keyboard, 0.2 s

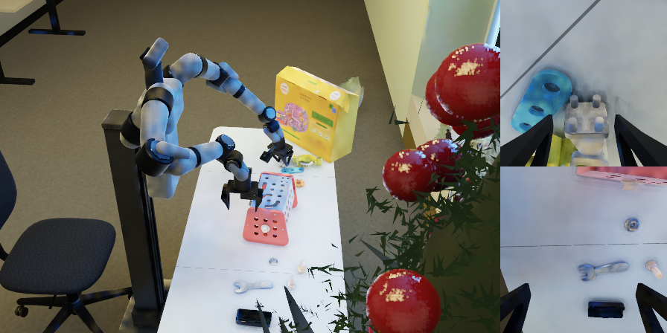R -26 1106 1370, -1 100 1, 99 1 -11, 89. L 149 1309 1951, 20 97 9, -67 7 74, 52. Camera 1342, 0 56 83, 100 0 0

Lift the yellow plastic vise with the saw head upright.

L> d1 f4 w1 x1
